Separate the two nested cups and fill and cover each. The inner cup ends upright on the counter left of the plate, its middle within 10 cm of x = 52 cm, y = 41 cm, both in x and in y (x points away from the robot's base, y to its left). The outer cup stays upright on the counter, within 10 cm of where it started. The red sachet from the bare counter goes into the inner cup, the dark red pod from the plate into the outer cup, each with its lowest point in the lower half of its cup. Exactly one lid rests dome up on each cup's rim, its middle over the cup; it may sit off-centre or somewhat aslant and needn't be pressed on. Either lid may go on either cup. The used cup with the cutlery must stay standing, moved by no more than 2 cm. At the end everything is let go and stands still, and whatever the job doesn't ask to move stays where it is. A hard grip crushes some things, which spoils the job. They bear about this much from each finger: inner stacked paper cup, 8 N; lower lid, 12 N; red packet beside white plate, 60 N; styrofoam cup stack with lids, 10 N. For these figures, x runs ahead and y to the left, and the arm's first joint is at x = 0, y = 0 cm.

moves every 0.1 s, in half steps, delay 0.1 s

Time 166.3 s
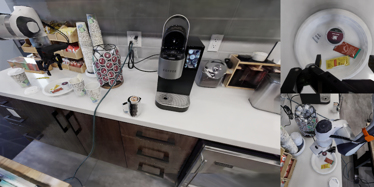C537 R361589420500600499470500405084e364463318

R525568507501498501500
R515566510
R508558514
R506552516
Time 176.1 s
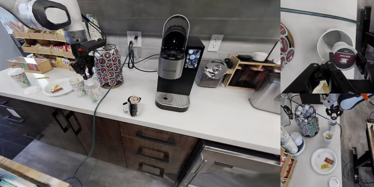C537 R428576386501600497469498405044e370455299

R506510516506496503490
R505508514506498503490
R502504511
R501498507
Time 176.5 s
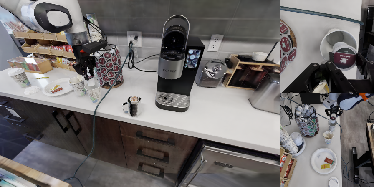C537 R429577387501600499470500405044e371456299

R501496504
R501496504
hold
hold
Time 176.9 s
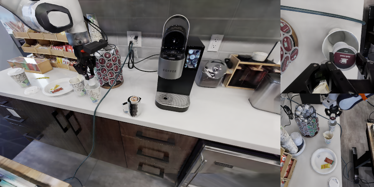C537 R429577388500600501470501405044e371456300

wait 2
R497522497
R496544498
R496562498
R496568498
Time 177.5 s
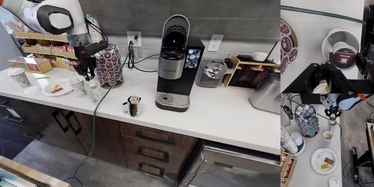C537 R429581389500600500470500405044e373457302

R496558496
R496548496
R496538496
R497530494
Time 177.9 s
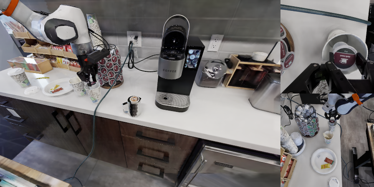C537 R429589389499600500470499405044e376459305

R496526493
R496522493
R496522493
R497522491
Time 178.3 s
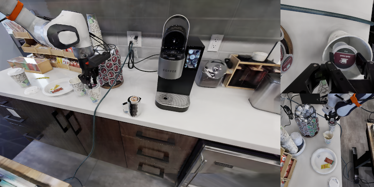C537 R429593389498600500470499405044e377460307

R497520491
R497516491
R497510491
R497504491
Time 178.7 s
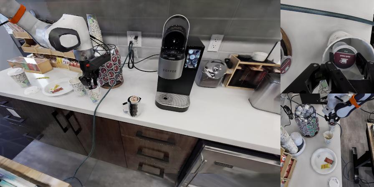C537 R429595389498600500470499405044e378461308

R497502491
R497500491500500497514
R496500490500500497506
R497498491499500496505
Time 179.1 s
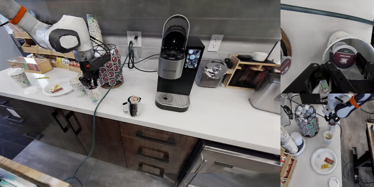C537 R429596389499600500470500405052e378461308

R499496493
R499496493
R499494496
R497494497
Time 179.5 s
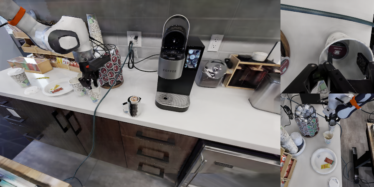C537 R429596388500600500471500404049e378461308

R499494499
hold
hold
hold
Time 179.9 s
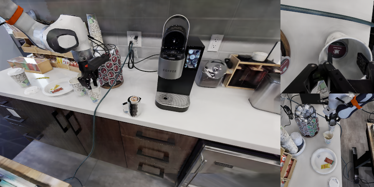C537 R429595388501600500470500405049e377460307

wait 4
R499480501
R499458501
R499424501
R500394500
R483370502
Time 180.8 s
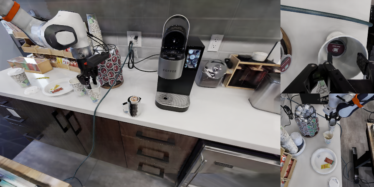C537 R429590388501600500470500405049e375459305

R465358503
R436388505
R412422505
R398454505
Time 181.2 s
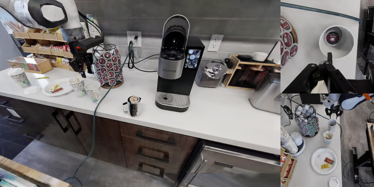C537 R424570388503600500470501405049e367454296

R419482501501500507500
R418496497501500507500
R414502495501502507500
R401502499501502507500
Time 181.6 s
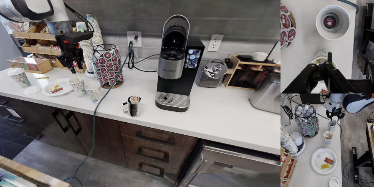C537 R414568389503600499471500404049e363453292

R416500501501502507500
R414498504503502506500
R412500502503502506500
R401500502503502506500
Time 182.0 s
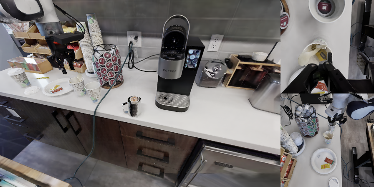C537 R402569388502600498471499404049e359452290

R419500504504502504500
R416502507504502504540
R415506511504502504540
R403508513504502504537
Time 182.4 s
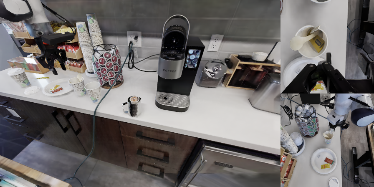C537 R389569388502600498471498404061e356451287

R423508514505502506527
R420510517505502506518
R419514518505502506509
R409516522504502504500
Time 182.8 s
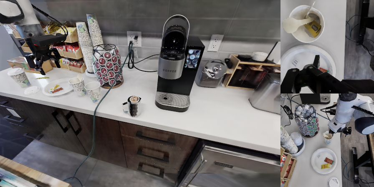C537 R378571390502600498471499404089e354451287

R423514520504502504500
R421518524504502504500
R420524531503502506500
R411532536503502506500
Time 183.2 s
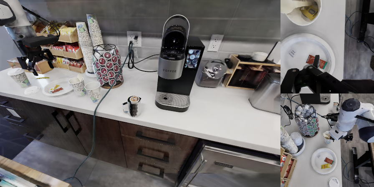C537 R366573391503600499471500404089e353451288

R428530531501502507500
R426532535501500507500
R425534542
R415536549
